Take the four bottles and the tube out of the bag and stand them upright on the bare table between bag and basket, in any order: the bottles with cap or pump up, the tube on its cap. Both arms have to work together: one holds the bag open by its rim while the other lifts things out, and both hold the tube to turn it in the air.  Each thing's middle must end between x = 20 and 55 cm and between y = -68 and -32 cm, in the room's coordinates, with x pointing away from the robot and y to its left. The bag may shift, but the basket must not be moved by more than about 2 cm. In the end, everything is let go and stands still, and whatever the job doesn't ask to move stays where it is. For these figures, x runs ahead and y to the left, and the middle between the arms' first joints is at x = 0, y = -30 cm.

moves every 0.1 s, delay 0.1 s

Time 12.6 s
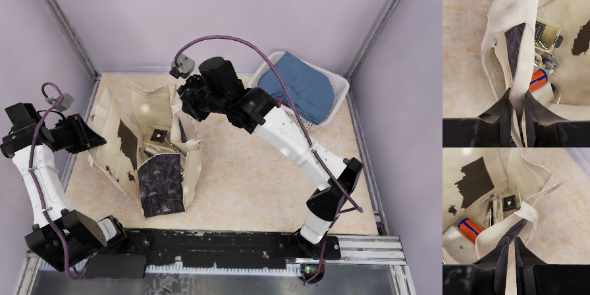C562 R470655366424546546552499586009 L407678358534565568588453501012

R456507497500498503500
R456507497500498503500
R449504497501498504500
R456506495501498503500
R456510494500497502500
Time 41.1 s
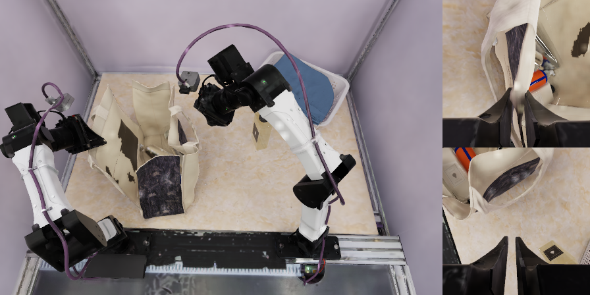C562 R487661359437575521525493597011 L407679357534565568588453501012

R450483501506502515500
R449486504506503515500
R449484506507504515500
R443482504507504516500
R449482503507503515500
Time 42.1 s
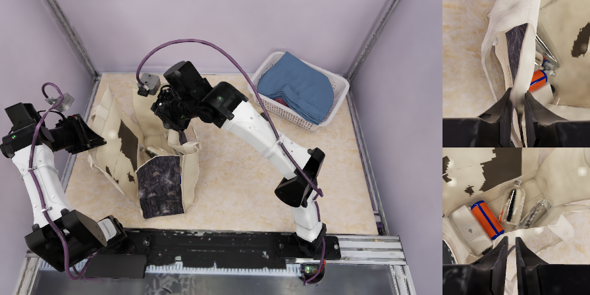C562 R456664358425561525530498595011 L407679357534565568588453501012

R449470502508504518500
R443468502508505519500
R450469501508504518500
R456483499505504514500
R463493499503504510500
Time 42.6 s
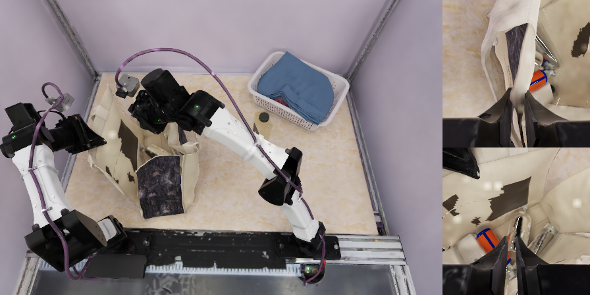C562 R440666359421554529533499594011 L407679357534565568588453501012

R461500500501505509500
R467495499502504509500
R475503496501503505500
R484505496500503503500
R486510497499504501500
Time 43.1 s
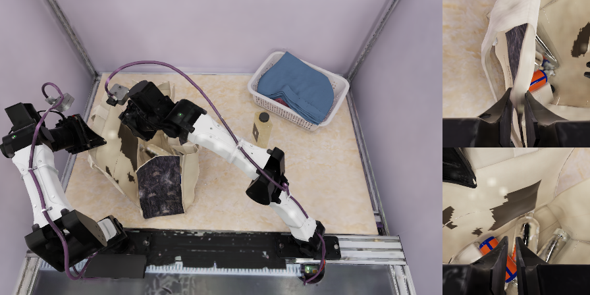C562 R432676359423557529537502593011 L407679357534565568588453501012

R487510497499503501500
R487521496498503498500
R488526494497502497500
R489530494496502495500
R490523493497502496500
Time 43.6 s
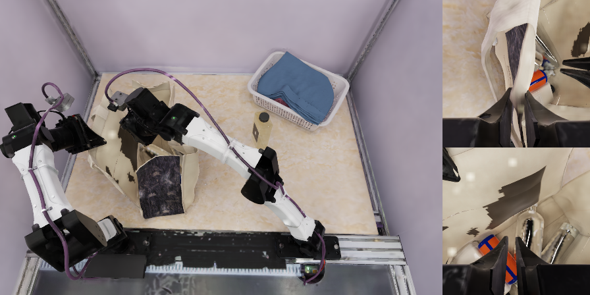C562 R431687359428563528541506591011 L407679357534565568588453501012

R501522498496502495509
R512515503495503495509
R519507507495504496506
R520513512495504496534
R519517517495504497533
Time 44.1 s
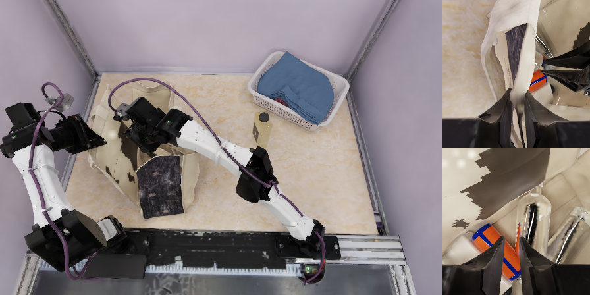C562 R436703360439576524545509589028 L407679357534565568588453501012

R515516516496503499524
R505503509
R495501504500500504535
R486497502502500506535
R483500502502500506526
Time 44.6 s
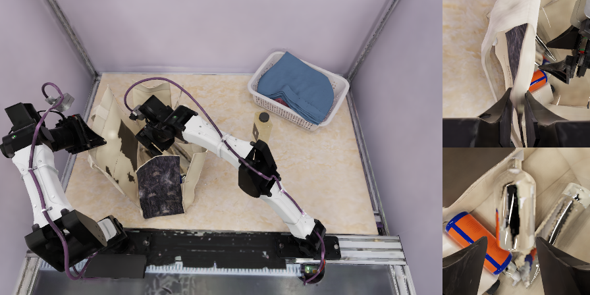C562 R443711364446581521550511586074 L407679357534565568588453501012

R483504503502500505500
R484507503502500504500
R485505503502499504500
R485500503502499505500
R484496504503500506500
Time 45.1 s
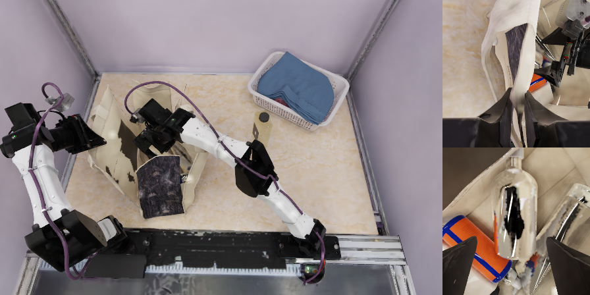C562 R442717365447583520550512586087 L407679357534565568588453501012

R483494505503500507500
R483493505504500507500
R484491505504500507500
R485489504504499507500
R486489504504499507500
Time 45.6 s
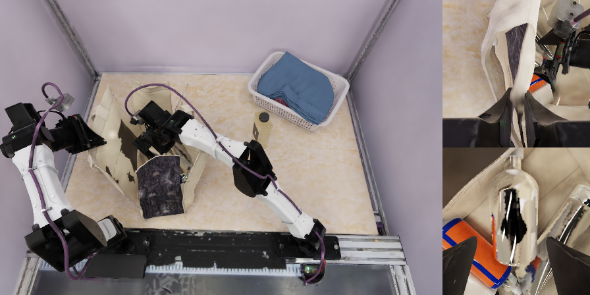C562 R441720365447583520551512585087 L407679357534565568588453501012

R486489503503499506500
R487489503503499506500
R488489502503499506500
R488488503503499506500
R490488502503500505500
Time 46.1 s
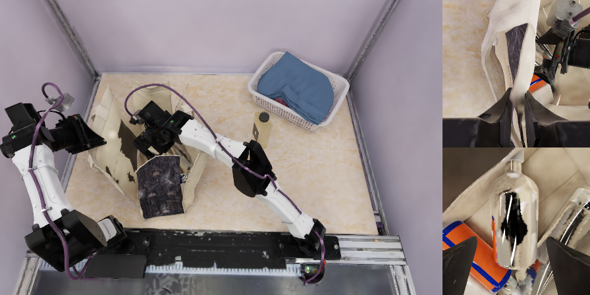C562 R440720366446582520550512585087 L407679357534565568588453501012

R493490501502500503500
R496492500
R498493501
R500496501
hold
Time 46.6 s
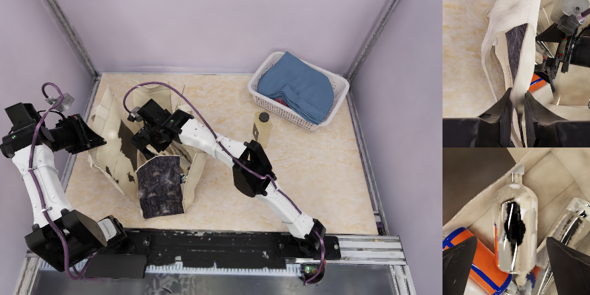C562 R438717367443579522550512586087 L407679357534565568588453501012

hold
R502502499
R503503498
R503504499
R503503499
R503503499
R503503499
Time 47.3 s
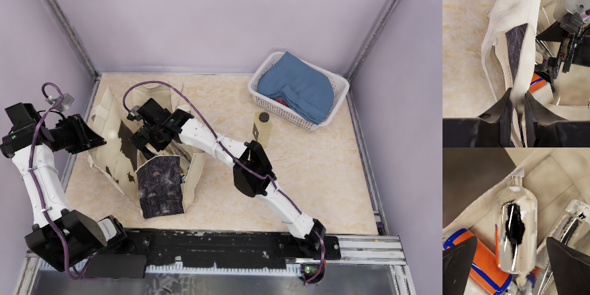C562 R437716367442578522550513586087 L407679357534565568588453501012

R502503499
R501502500
R501502499
R500511501
R497519502500499500500
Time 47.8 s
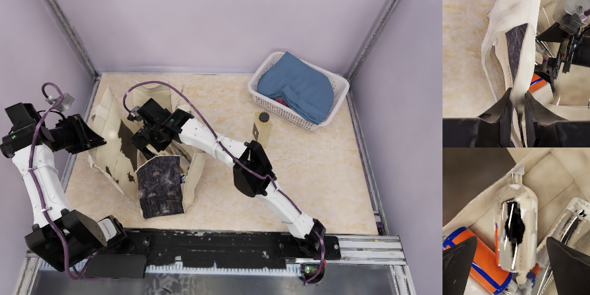C562 R438717367443579522550513586087 L407679357534565568588453501012

R494531502
R491536502
R490533503
R489532503
R489526503
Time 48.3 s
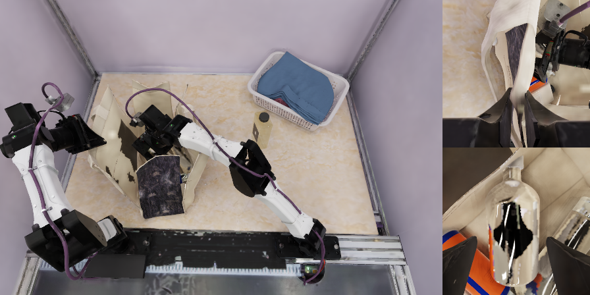C562 R438725367444580521550513585087 L407679357534565568588453501012

R489525503502499502500
R491527501
R493529499
R494529499
R495530498
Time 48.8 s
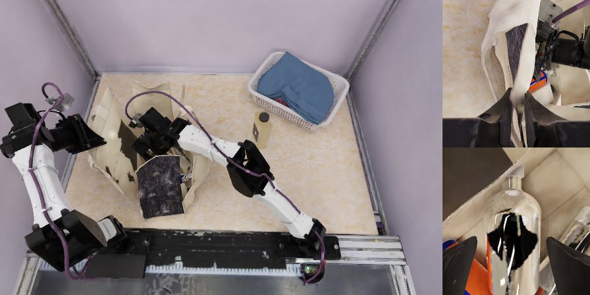C562 R435728368442578522550513586087 L407679357534565568588453501012

R495531497
R496532497
R496529497
R496526497
R497523497
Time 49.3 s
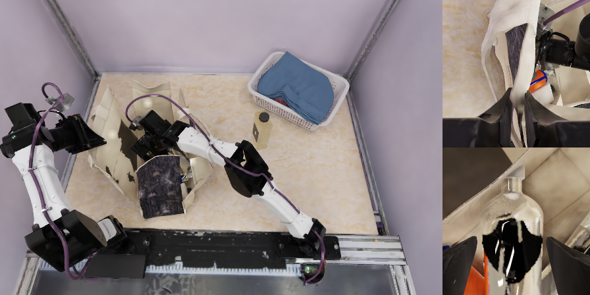C562 R434732368442578522550513586087 L407679357534565568588453501012

R498521497
R498520498
R498520497
R499518497
R500514498
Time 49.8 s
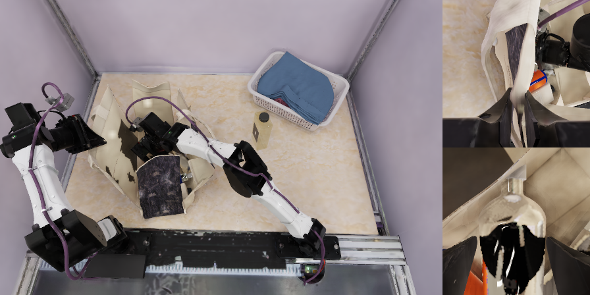C562 R434734367442578522549513586087 L407678357534565568588453501012

R500507499
R501506499
R501506499
R502506499
R502506498
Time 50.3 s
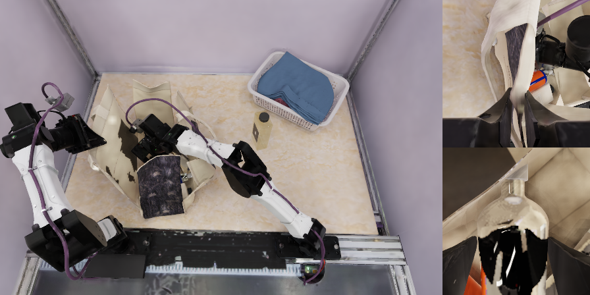C562 R433735367441578522549512586087 L407678357534565568588452501012

R502506498
R502506498
R502506499
R502505499
R502505499
R502504499
R502504499
R502504499
R502504499
R502504499
R502504499
R502504499
R502504499
R502504499
R502503499
R502503499
R501503499
R501502500
hold
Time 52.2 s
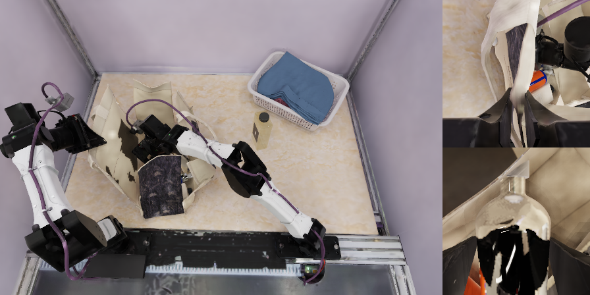C562 R434736367442579522549513586087 L407678357534564568588453500012

hold
hold
R500500500500500500460
R500500500500500500460
R500499501500500500460
R499499500500500501460
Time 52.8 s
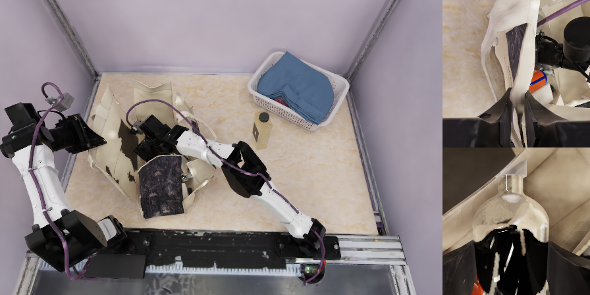C562 R434737367443579522550512586072 L407678357534564568588453500012

R499499500500500501460
R499499500500500501460
R506487501
R513475502
R522463503
R530451503
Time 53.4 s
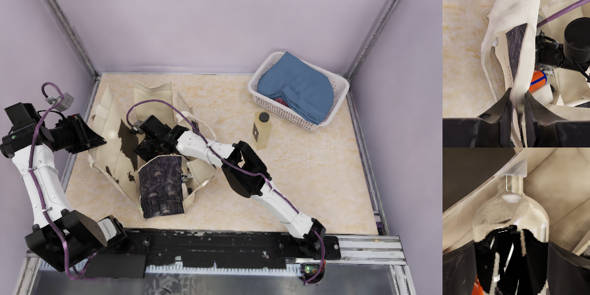C562 R434737367443579522549512586072 L407678357534564568588453500012

R530430502502500503490
R527430503502500502490
R523431503502500502490
R522411502505501505490
R521411502505501506490 L499500502
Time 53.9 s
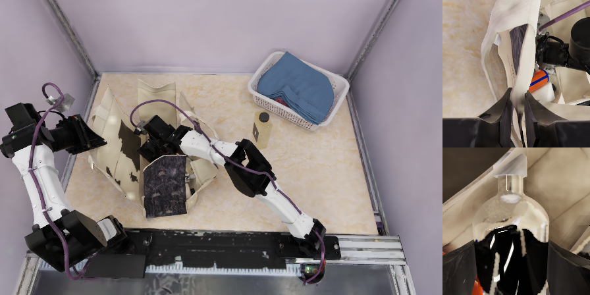C562 R438736366443579522549512586072 L407679357535565568588452501012

R521412502505501506490 L499500502
R517414503504501507490 L498500502
R513420504504501507490 L498500502
R510425505504500507490 L498499503
R510426505505500508490 L498499503
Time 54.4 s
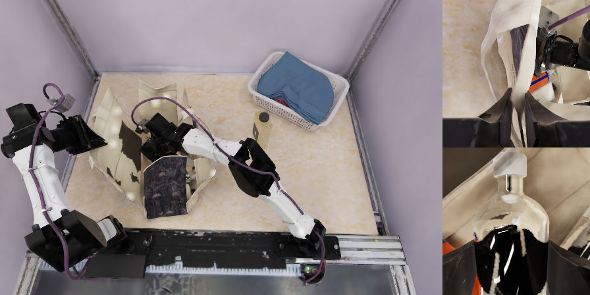C562 R441733366444580522550511586072 L407679357535565567588452501012

R509427505505500508490 L498499503
R507429505505501508490 L497498503
R504411503509502511490 L498498503
R498416505511501512490 L498498502
R492422507512501514490 L498498502
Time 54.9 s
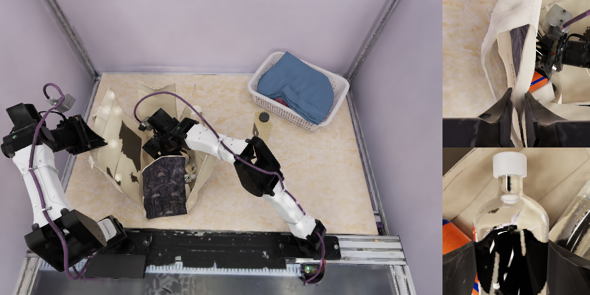C562 R446727364448583519551513585072 L407679357535565567588452501012

R485431511513501516490 L500497501
R481415510516502519490 L501498500
R480420510515501519490 L501498499
R480421510515501519490 L501498499
R478425510514501520490 L501498499
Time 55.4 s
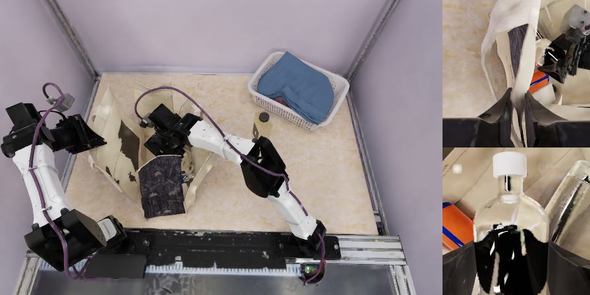C562 R450720363450584521552510585072 L407679358534565568588453501012

R477431509514500519490 L501498499
R477412507516501521490 L501498499
R478414507516501521490 L501498499
R479417509515502520490 L501498499
R479426508514501519490 L501498499
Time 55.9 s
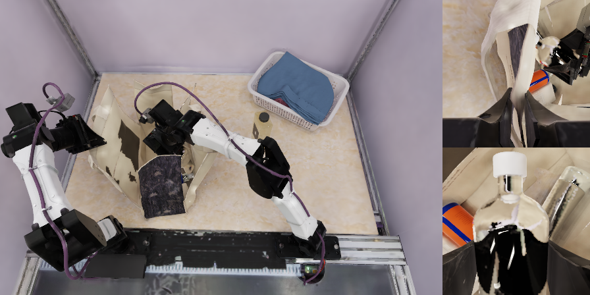C562 R450713364447581524552509585072 L407679358534565568588453501012

R479415505516502520490 L501498499
R480424504514502519490 L501498499
R480427504514501518490 L501498499
R480430505513501518490 L501498499
R481410504516502521490 L501498499
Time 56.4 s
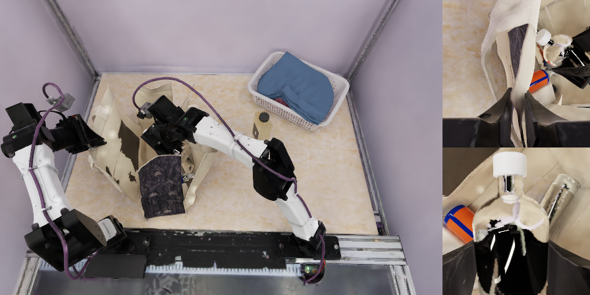C562 R449706364444578528552507585072 L407679358534565568588453501012

R481415504515502520490 L501499499
R481418504515502520490 L501499499
R480425504513501520490 L502499499
R482410503516502522490 L502499499
R482417503515502521490 L502499499
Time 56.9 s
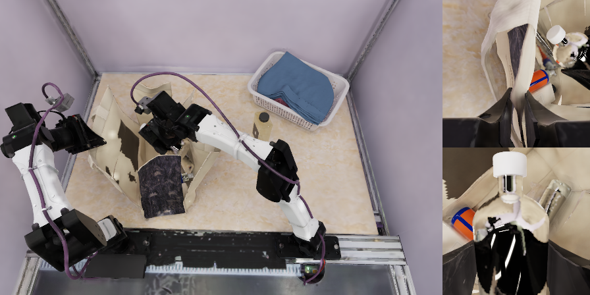C562 R449698364442575531553505585072 L406679358534565568588453501012

R482420503514502520490 L502499499
R482426503513502520490 L502499499
R486409501515503522490
R486415501515503521490
R486418501514502521490
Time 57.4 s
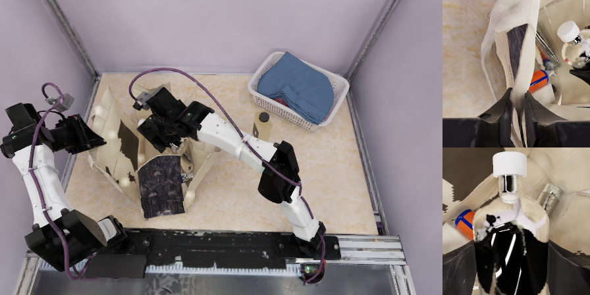C562 R450692364441573535554503584072 L406679357534565568588453501012

R484423502513502521490
R488408500515503523490
R487414501515503522490
R487419501514502521490
R486425501513502521490
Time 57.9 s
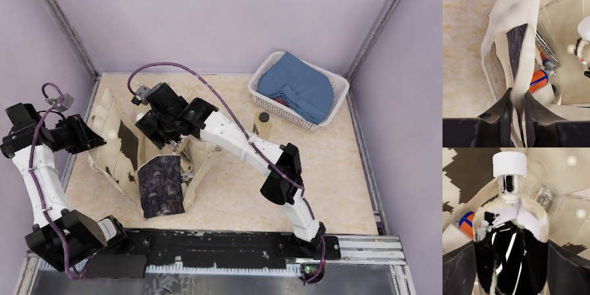C562 R450684363439570539554501584072 L407679357534565568588453501012

R503417500514504522490
R503422500513504521490
R501425500513504520490
R511415501515505522490
R505428504513505520490
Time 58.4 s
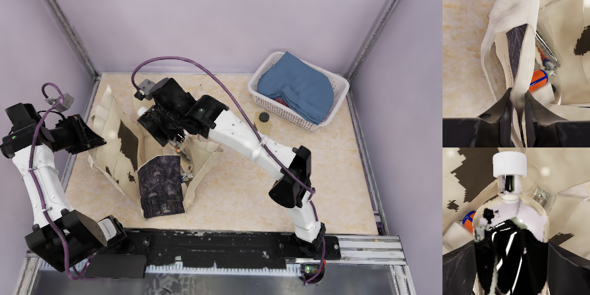C562 R454674362437566542556500583072 L407679357534565568588453501012

R516437504512506519490
R523441505512506518490
R531447505511507517490
R524447510512507518490
R523445513513507519490
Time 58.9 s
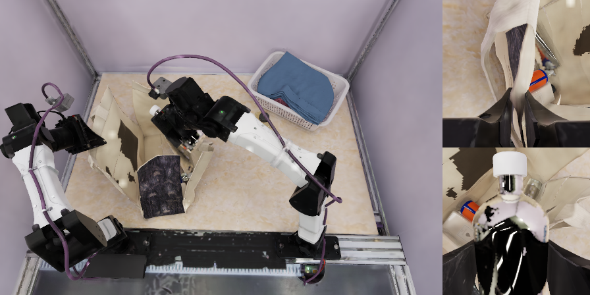C562 R467669358438565545558499581072 L407679357534565568588453501012

R523449512513507519490
R527453511512507518490
R519453511512506518490
R519452512513505518490
R520454511513505517490
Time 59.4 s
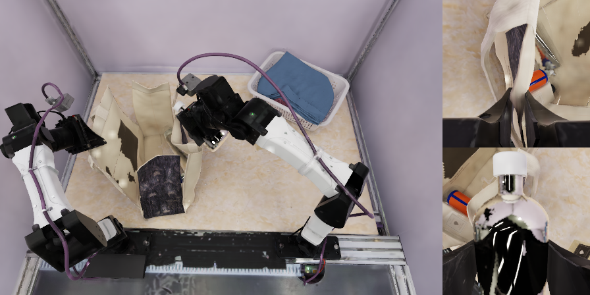C562 R483666358441563550565499576072 L407679357534565568588453501012

R526460510512505516490
R519460511512504515490
R520464512512504514490
R520469512511504513490
R525477512509505512490
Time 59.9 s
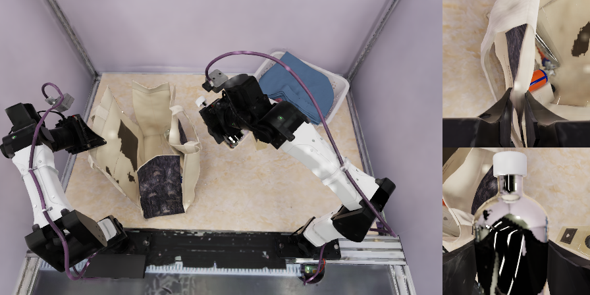C562 R499664359445562556571500570072 L407679357534565568588453501012

R518476513510505511490
R518478514510506510490
R517483515510506510490
R523490517508507508490
R518488518509507508490
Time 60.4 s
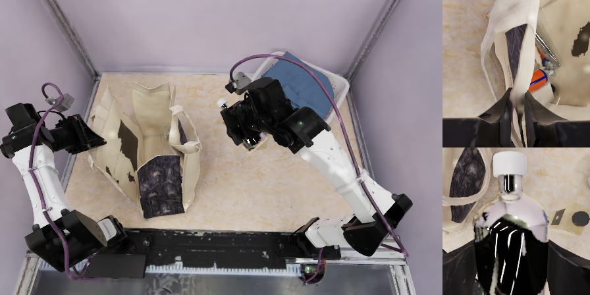C562 R512667359451564559577501564072 L407679357534565568588453501012

R515489520509507508490
R513493520509507507490
R517500522508508506490
R512495523510508507490
R512496522510508506490
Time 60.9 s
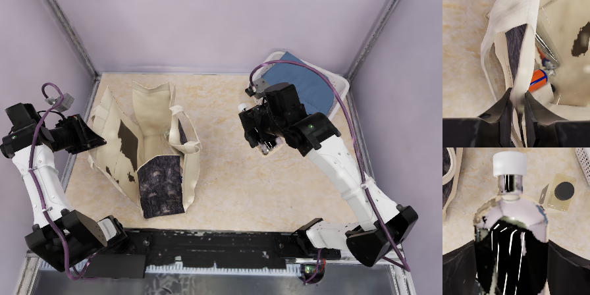C562 R525676360461570560585501553072 L407679357534565568588453501012

R512496521510508506490
R517500522510510506490
R512495523511509507490
R512497522511509506490
R513498522511510506490
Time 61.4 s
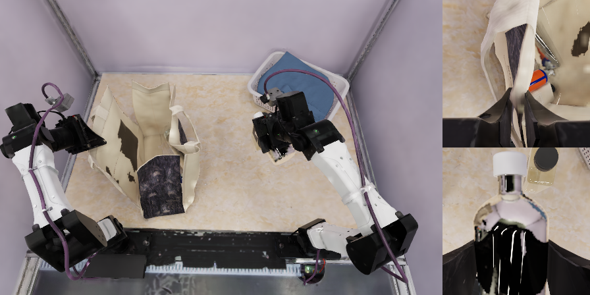C562 R536686359471575559590501543072 L407679357534565568588453501012

R519504521511512505490
R514500521511510505490
R514501520510511505490
R515502520510511504490
R521508518510514504490
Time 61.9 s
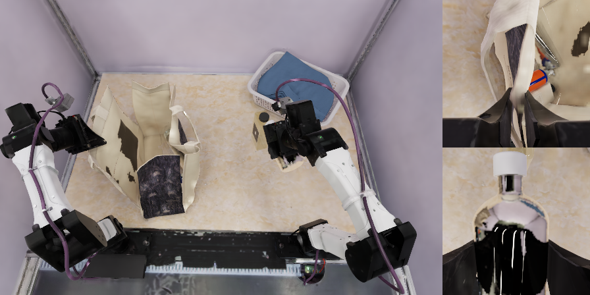C562 R545694356479579558594501533072 L407679357534565568588453501012

R517504518510512503490
R516506516510512503490
R516506516510512503490
R520514513509514502490
R516509514509512502490
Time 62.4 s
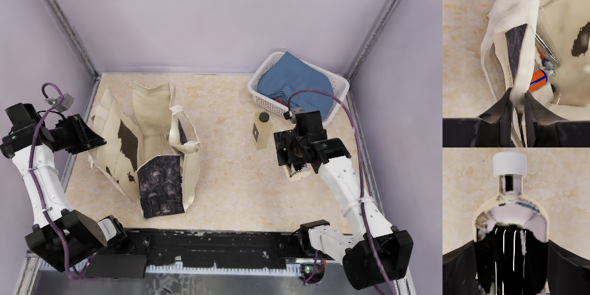C562 R554704352488583555598501521072 L407679357534565568588453501012

R513513517510510502490
R510516520511509502490
R512523519511510502490
R508514521511508502490
R503515525513506502490
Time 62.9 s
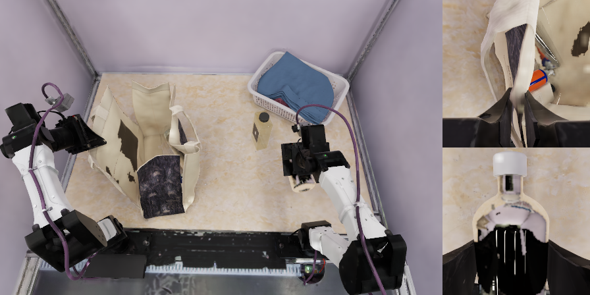C562 R561717347495586550599500510072 L407679357534565568588453501012

R499515530515504502490
R498521531516504502490
R499517529514504502490
R499512531514504502490
R498507533514503502490
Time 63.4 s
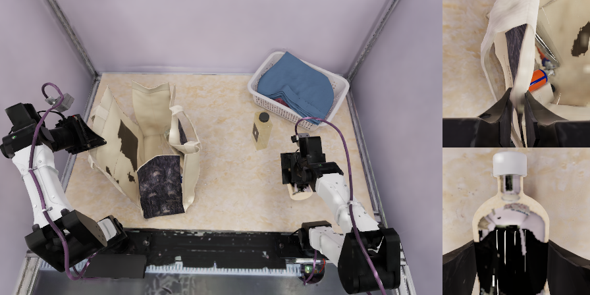C562 R562728345496586550600500509072 L407679357534565568588453501012

R498506533515503502490
R498506530514503501490
R498503528513503501490
R498500528513503501490
R498498528513503501490
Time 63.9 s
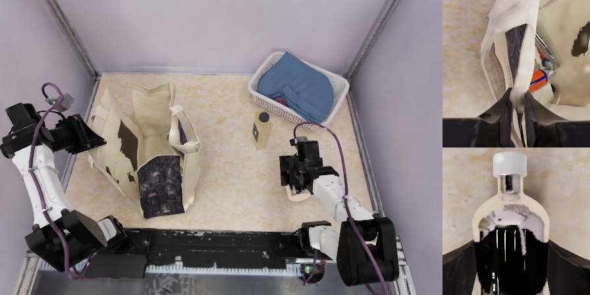C562 R562735346496586552600500508072 L407679357534565568588453501012

R498499527512503502490
R498500525512503501490
R498500525511503501490
R498497524511503501490
R498496523511503501490
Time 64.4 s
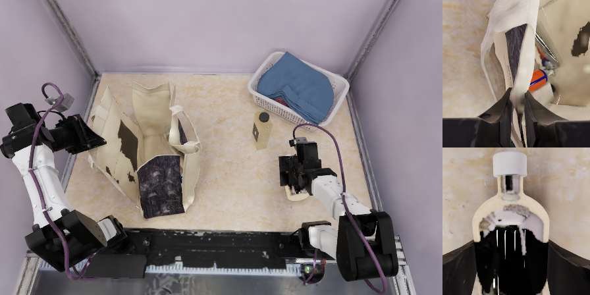C562 R562737348496584553600500508072 L407679357534565568588453501012

R498495521510503501490
R498495520509503501490
R498495519509502501490
R498495519509502501490
R498495518509502501490
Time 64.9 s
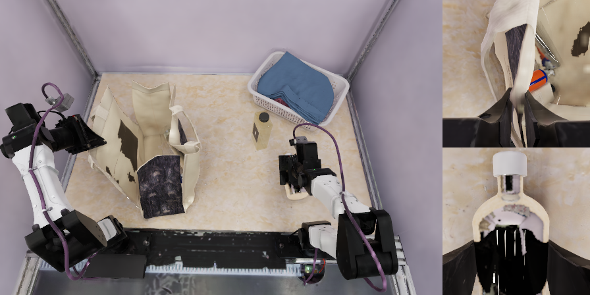C562 R562737349496583555600500507072 L407679357534565568588453501012

R499495516508502501490
R499495513507501501490
R499495511505501501490
R499495509504500501490
R499495507503500500490
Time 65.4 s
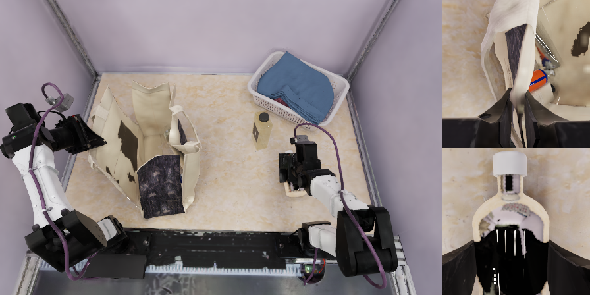C562 R562737352497581559600500505072 L407679357534565568588453501012

R499495505
R499495504
R500496503
R500496503
R500496503
R500496503
R499496503
R499496503
R500496503
R500496502
R499496503
R499497502
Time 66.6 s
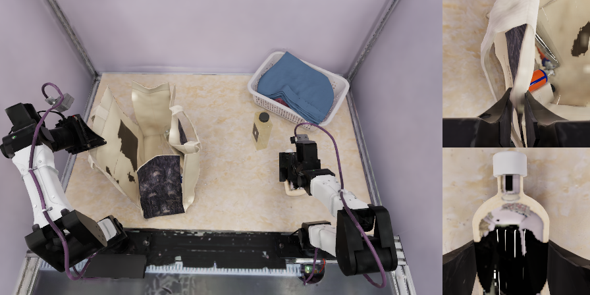C562 R562737353497580560600500505072 L407679357534565568588453501012

R500498501
hold
hold
hold
hold
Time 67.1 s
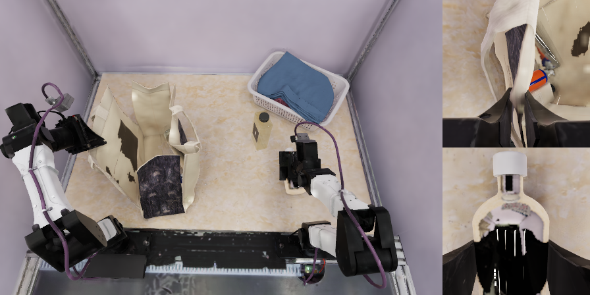C562 R562736354497579561600500504072 L407679357534565568588453501012

hold
hold
R500501499500499500516
R500501499500499500516
R500501499500499500516
R500505496
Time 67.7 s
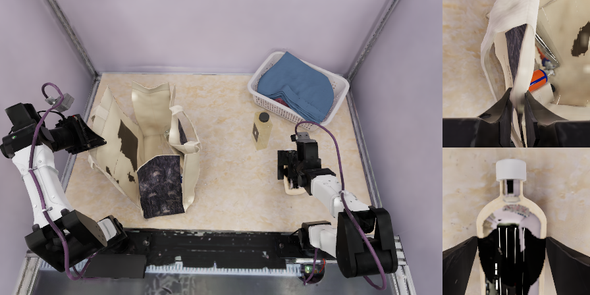C562 R562734355497577564600500504086 L407679357534565568588453501012

R500512490494500500500
R500513488493499500500
R501513488493500500500
R501512488486500499500
R500510487478499499500
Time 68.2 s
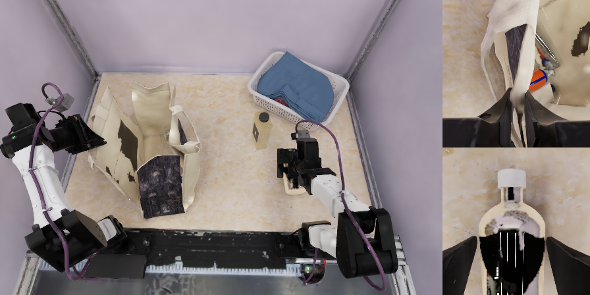C562 R562734356497577564600500504087 L407679357534565568588453501012

R500506489473499499500
R500501491472499499500
R500501486470500499500
R501504480468500499500
R502504477466500499500
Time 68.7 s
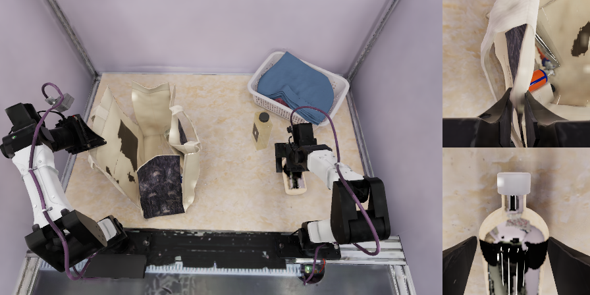C562 R561735357498592540600499505087 L407679357534565568588453501012

R502503476466500499500
R503501476466501499500
R503500475466501499500
R503498474465501499500
R503496473465501499500
